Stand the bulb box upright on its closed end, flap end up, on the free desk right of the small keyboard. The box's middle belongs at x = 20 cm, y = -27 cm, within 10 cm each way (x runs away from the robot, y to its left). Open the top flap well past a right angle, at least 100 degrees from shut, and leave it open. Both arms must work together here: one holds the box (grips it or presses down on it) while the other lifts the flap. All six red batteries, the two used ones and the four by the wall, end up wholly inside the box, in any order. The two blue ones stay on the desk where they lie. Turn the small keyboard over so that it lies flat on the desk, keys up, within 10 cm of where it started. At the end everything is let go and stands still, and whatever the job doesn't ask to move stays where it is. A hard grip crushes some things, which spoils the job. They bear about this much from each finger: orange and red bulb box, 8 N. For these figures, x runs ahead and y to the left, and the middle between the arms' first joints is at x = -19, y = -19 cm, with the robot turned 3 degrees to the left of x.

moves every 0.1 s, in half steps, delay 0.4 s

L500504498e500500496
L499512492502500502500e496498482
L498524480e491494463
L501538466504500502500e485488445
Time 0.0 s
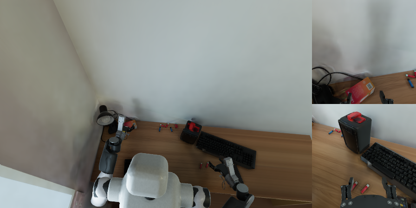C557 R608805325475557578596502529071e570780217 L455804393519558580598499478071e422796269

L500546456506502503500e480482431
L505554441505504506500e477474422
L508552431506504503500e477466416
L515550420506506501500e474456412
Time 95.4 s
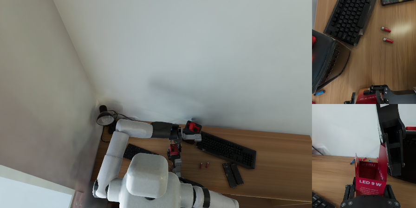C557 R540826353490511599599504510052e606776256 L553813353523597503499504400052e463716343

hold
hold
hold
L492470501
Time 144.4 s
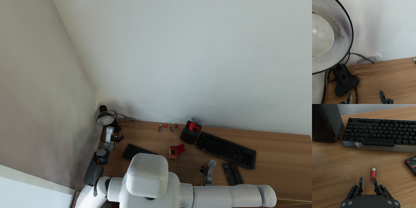C557 R601834323523568569594501467023e625721264 L435813378517557580598500479070e405781246

R508500505498502500500
R508502503
R507500507500500500500
R508502505498502500500
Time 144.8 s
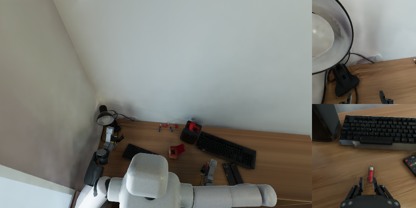C557 R602834323523570568594501467023e624720265 L435813378517557580598500479070e405781246

R506500505
R503496506
R501496506
R500498504
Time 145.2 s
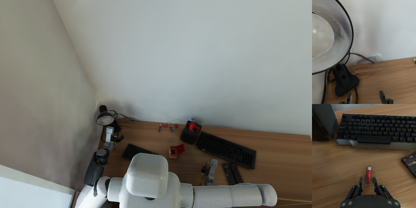C557 R604835322524571566594500465023e624719265 L435813378517557580598500479070e405781246

R500498504
R500498504
hold
hold
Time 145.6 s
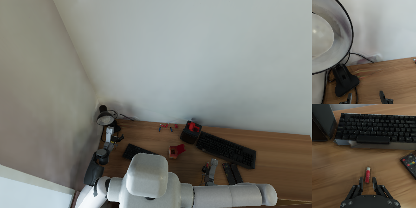C557 R604835323524571566594500465023e624719265 L435813378517557580598500479070e405781246

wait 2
R503510508500498500500
R505518514
R505520514
R501522510
R499524508
R498518504
R498510502
R498506500500498500478
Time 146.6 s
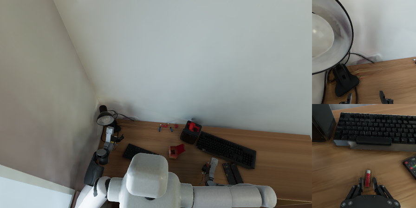C557 R605839325524571566594500466023e625722263 L435813378517557580598500479070e405781246

R498502500500498500478
R498502498500500500490
R498502498500500500493
R498502498500500500493
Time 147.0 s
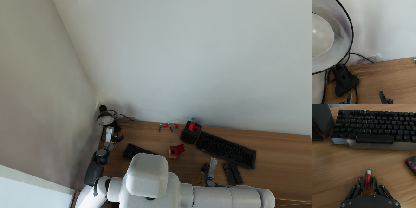C557 R606841326524571566594500466011e625726261 L435813378517557580598500479070e405781246

R500500498500500500493
R504466502504500498493
R506430505506500497493
R515414517512498495493
